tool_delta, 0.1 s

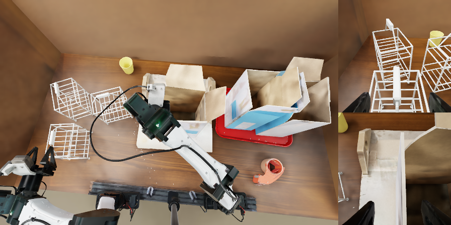R -46 631 251, 6 75 66, 100 -1 -7, 45. L -475 642 66, -3 22 97, 100 0 3, 56. Camera 924, 0 95 32, 100 0 0

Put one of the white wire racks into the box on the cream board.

R501500498500501500501 L500500500500500500499
